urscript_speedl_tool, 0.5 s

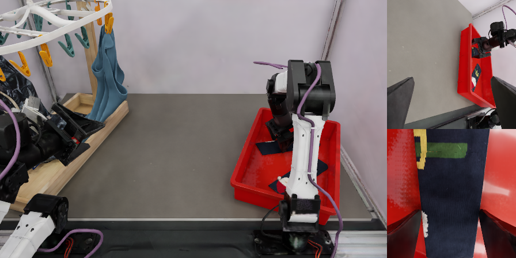R 311 691 856, 40 91 9, 23 0 -97, 68. L -258 466 610, 41 15 90, 57 -81 -13, 90. Camera 712, 0 59 81, 100 0 0

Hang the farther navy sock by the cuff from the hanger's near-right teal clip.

speedl(in_tool([0.037, 0.020, -0.088, -0.07, -0.02, -0.05]), a=5) # right
rq_move(92) # right
speedl(in_tool([0.000, -0.001, 0.000, 0.00, 0.00, 0.00]), a=5) # left
rq_move(0) # left
